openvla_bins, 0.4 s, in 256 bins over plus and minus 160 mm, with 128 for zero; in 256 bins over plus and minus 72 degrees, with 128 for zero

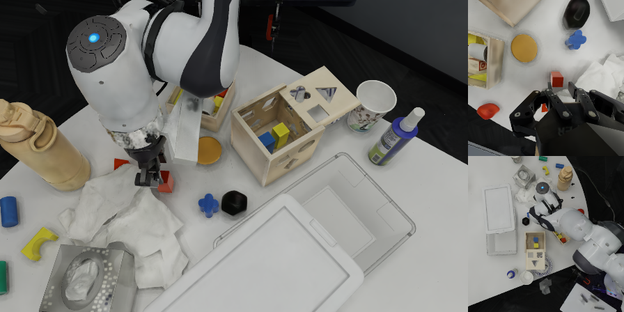R -153 28 667, 0 45 89, -5 89 -45, 44. Camera 704, 0 -45 -89

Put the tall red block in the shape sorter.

127 130 130 128 128 128 126
